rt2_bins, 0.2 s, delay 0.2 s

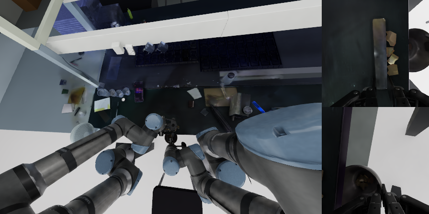R 96 -34 -36, 25 5 -97, -95 -20 -25, 5. L 211 28 14, 0 0 -100, -100 3 0, 23. Camera 153 -86 782, 26 17 -95, 5 -98 -17

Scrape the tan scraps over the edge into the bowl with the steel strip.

0 128 128 128 128 128 128 254 125 128 128 128 128 109 190
